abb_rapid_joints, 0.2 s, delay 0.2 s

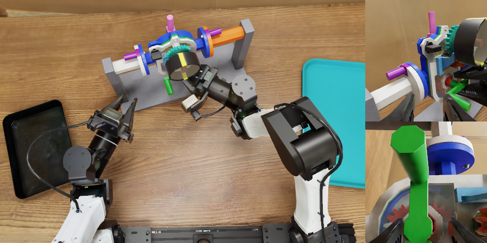R joints 24 125 53 73 -34 -90, 437 54 159, 52 85 5, -4 -3 100, 41. L joints 4 64 10 59 30 5, 319 181 240, 89 -45 9, -44 -89 -13, 26. Camera 30 42 908, 33 2 -94, -2 -100 -2
T_ROB_R: MoveAbsJ [24.0,124.9,53.4,73.3,-34.0,-89.6], vmax, fine, tool0;
T_ROB_R: g_MoveTo 41.1;
T_ROB_L: MoveAbsJ [3.7,63.7,9.6,58.9,30.4,5.0], vmax, fine, tool0;
T_ROB_L: g_MoveTo 26.3;

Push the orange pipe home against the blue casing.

T_ROB_R: MoveAbsJ [23.1,124.2,51.5,74.0,-36.1,-89.6], vmax, fine, tool0;
T_ROB_R: g_MoveTo 41.8;
T_ROB_L: MoveAbsJ [-2.4,65.2,10.5,58.5,21.5,4.2], vmax, fine, tool0;
T_ROB_L: g_MoveTo 28.0;
